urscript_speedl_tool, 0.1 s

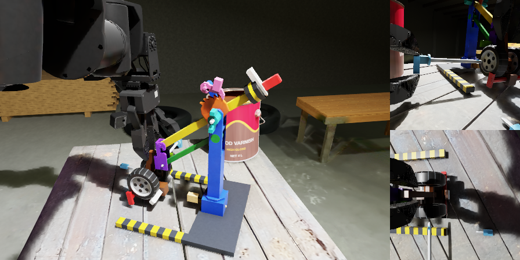R -110 337 605, 7 100 -1, 32 -2 95, 24. L -51 406 810, 65 18 -74, -18 98 8, 34. Camera 467, 0 41 91, 100 0 0

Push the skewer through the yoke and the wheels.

speedl(in_tool([0.002, -0.001, 0.015, 0.00, 0.00, 0.00]), a=5) # right
rq_move(190) # right
speedl(in_tool([0.000, 0.000, 0.000, 0.00, 0.00, 0.00]), a=5) # left
rq_move(255) # left
